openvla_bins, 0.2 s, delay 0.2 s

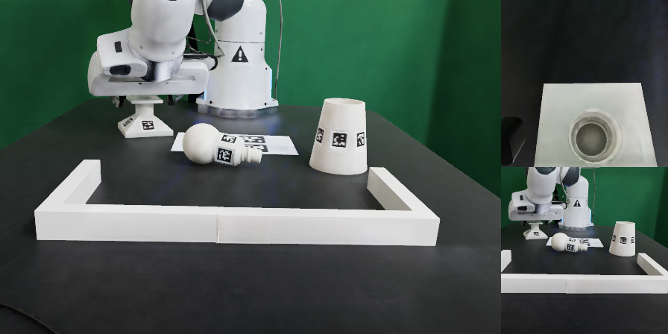R -190 -123 878, -29 48 83, 92 -8 37, 79. Camera 212, 5 -95 -30

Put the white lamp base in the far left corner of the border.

128 128 127 128 128 128 255
